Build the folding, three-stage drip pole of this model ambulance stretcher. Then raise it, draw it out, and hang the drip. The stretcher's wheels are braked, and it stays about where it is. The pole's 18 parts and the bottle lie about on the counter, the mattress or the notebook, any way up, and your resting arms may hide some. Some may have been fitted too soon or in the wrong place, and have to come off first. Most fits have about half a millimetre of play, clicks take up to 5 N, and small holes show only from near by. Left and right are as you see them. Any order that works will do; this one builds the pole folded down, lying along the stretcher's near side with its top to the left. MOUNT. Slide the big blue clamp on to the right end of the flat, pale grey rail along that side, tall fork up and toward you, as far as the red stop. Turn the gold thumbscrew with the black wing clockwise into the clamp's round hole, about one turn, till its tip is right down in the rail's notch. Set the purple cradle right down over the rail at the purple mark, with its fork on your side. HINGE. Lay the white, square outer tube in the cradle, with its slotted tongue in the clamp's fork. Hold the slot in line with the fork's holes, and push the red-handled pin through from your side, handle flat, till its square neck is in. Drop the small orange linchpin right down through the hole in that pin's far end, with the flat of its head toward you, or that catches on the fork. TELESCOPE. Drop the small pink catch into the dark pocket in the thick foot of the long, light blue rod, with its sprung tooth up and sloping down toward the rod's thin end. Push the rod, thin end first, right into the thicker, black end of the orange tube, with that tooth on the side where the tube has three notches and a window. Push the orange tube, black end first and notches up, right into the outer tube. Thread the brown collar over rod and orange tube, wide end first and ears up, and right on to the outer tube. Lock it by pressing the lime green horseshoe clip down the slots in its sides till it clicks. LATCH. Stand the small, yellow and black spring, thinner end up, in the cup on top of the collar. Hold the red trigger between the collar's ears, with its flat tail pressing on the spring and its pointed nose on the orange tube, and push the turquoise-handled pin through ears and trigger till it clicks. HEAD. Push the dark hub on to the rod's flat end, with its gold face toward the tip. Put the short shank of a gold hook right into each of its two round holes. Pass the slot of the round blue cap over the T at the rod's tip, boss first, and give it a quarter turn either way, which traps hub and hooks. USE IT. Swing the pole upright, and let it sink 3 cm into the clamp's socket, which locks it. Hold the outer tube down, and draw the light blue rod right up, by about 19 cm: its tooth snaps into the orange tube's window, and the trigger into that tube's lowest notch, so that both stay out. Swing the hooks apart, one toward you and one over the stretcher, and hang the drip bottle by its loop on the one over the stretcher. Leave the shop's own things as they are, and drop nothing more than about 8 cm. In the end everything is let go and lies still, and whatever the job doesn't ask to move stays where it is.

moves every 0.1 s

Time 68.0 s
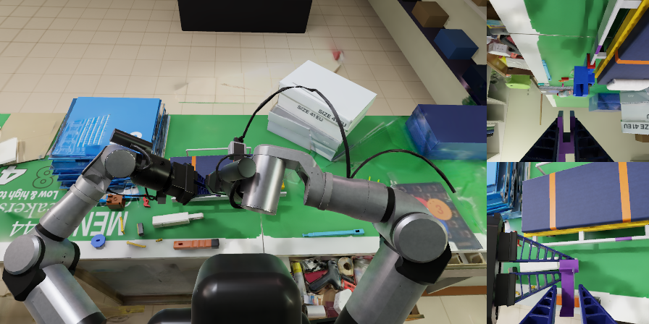C554 R490672352465580548593535508023e576615300 L487685356577564505490504599015e398661299

R498505502
R499503501
R499503502
R498504502
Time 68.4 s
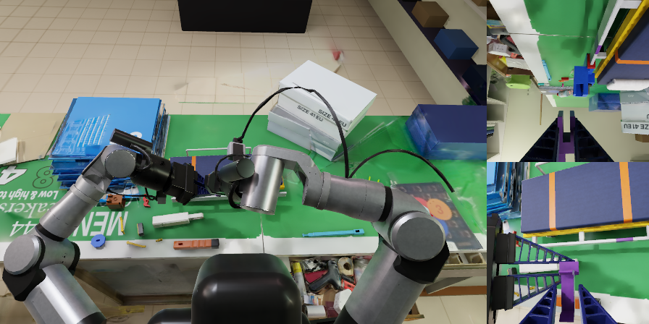C554 R490673353465581548593535508023e576615301 L487685356577564505490504599015e398661299

R498505502
R498505502
R499505503
R498505502
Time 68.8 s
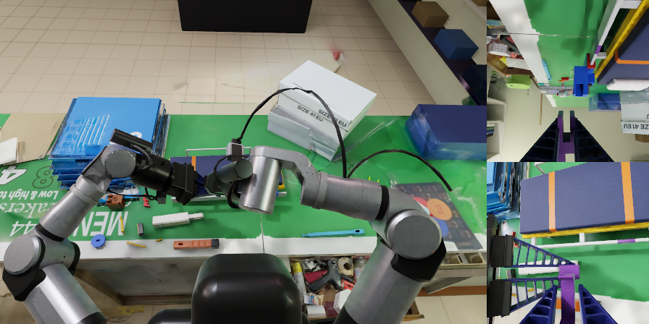C554 R489675354465581548593535508023e575616302 L487685356577564505490504599015e398661299

R498504502
R498504502
R499504502
R500502501500500500477
